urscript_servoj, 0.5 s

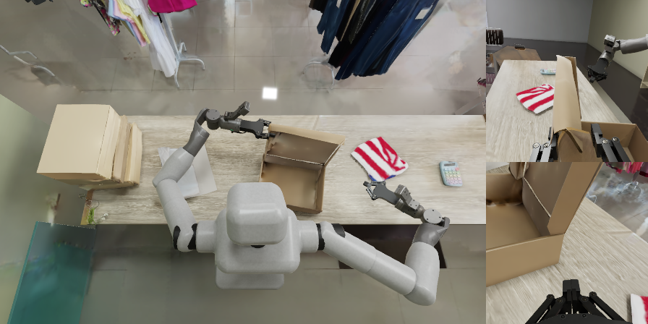R joints -89 60 63 -79 71 -37 80, 234 -492 193, 62 72 -32, 78 -58 22, 0. L joints -58 29 52 -80 -62 22 -62, 427 -81 319, -19 -98 -2, -97 18 16, 37. Camera -38 41 1222, 34 0 -94, 0 -100 0
servoj([-1.5595, 1.0454, 1.1036, -1.3794, 1.2407, -0.6523, 1.3897]) # right
rq_move(255) # right
servoj([-1.0151, 0.5032, 0.9155, -1.3939, -1.0804, 0.3835, -1.0854]) # left
rq_move(123) # left

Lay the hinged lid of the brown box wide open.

rq_move(254) # right
servoj([-1.1184, 0.3576, 0.9643, -1.0749, -1.1191, 0.5134, -1.1727]) # left
rq_move(132) # left
